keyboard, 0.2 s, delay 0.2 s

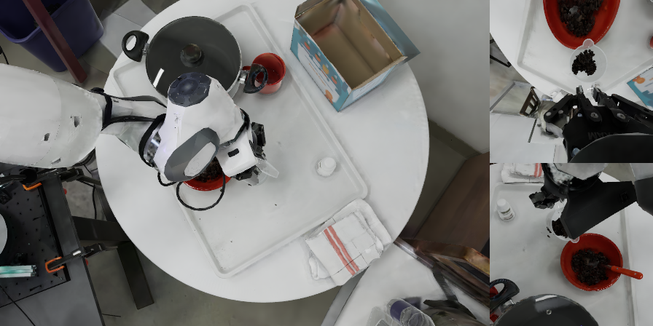R 32 930 187, 35 92 -17, 41 1 91, 26. Camera 1102, 0 98 20, 100 0 0

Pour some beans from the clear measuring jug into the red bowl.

> d13 f14 s3 i4 e2 j7 x26
